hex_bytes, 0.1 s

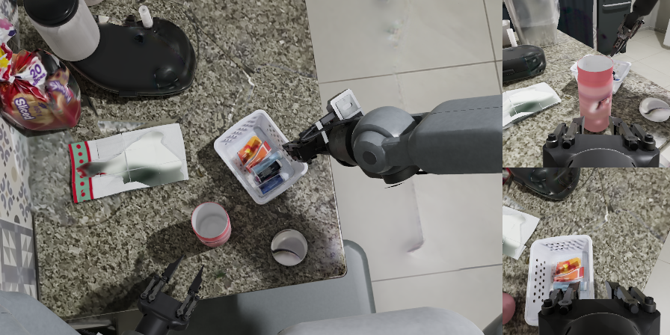R 78 1271 312, -39 90 21, 78 20 60, 40. L -105 1254 87, 39 50 77, 89 0 -45, 39. Camera 1350, 0 98 20, 100 0 0

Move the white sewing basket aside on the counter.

8087FF8397FA8007F5AFC8008008008008008008E8
